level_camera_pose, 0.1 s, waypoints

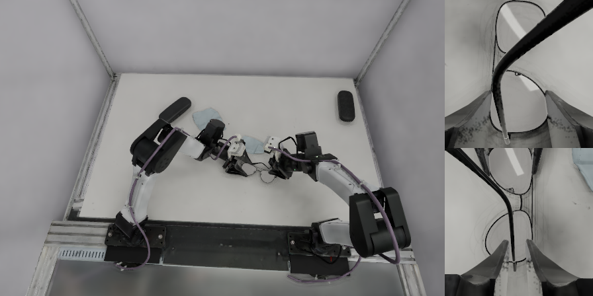R 161 895 420, -68 66 31, 42 1 91, 16. L 80 943 447, 89 23 -39, -40 0 -92, 49. Camera 960, -1 87 49, 100 2 0
R540724355432566531542501591016 L520736362589523461460500408049

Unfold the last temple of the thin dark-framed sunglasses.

R540723355430564531542502591017 L520737362589525462461498408007
